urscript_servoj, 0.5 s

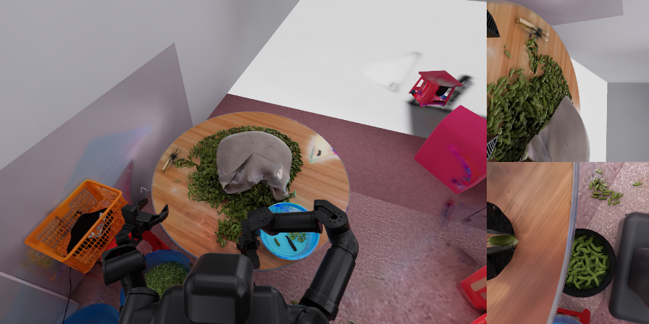R joints 82 -146 -63 -113 17 -18 65, 327 -68 14, 0 1 -100, -17 99 1, 14. L joints -2 11 28 -148 -1 70 -45, 475 332 228, 93 -25 -25, -26 -96 -1, 94. Camera -78 -67 1147, 65 2 -76, 2 -100 -1
servoj([1.4333, -2.5471, -1.1062, -1.9802, 0.3001, -0.3163, 1.1298]) # right
rq_move(218) # right
servoj([-0.0308, 0.1891, 0.4948, -2.5813, -0.0185, 1.2266, -0.7904]) # left
rq_move(0) # left

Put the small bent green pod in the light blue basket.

servoj([1.3864, -2.5252, -1.1324, -2.0106, 0.2435, -0.3317, 1.1667]) # right
rq_move(232) # right
